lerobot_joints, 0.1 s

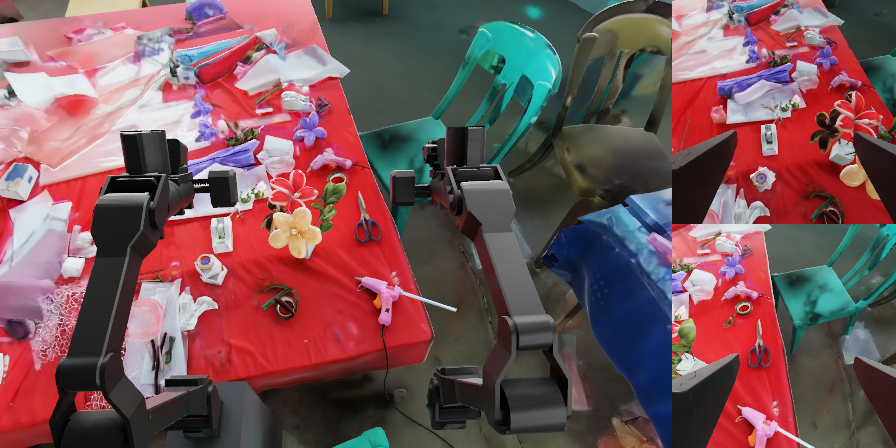R joints 1 74 70 -40 -1 1, 368 -220 363, 72 3 -69, 2 -100 -2, 86. L joints -1 70 74 -45 0 -1, 352 226 404, 76 -1 -64, 0 -100 1, 85. Camera -134 -24 975, 56 -1 -83, -3 -100 -1
{"right_j1.pos": 1.3, "right_j2.pos": 74.0, "right_j3.pos": 70.1, "right_j4.pos": -39.9, "right_j5.pos": -0.8, "right_j6.pos": 0.9, "right_grip.pos": 100, "left_j1.pos": -0.8, "left_j2.pos": 69.9, "left_j3.pos": 74.5, "left_j4.pos": -44.9, "left_j5.pos": 0.1, "left_j6.pos": -0.8, "left_grip.pos": 99}

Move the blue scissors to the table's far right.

{"right_j1.pos": 0.5, "right_j2.pos": 69.6, "right_j3.pos": 73.6, "right_j4.pos": -43.6, "right_j5.pos": -0.6, "right_j6.pos": 0.2, "right_grip.pos": 100, "left_j1.pos": -0.8, "left_j2.pos": 69.9, "left_j3.pos": 74.5, "left_j4.pos": -44.9, "left_j5.pos": 0.1, "left_j6.pos": -0.8, "left_grip.pos": 100}
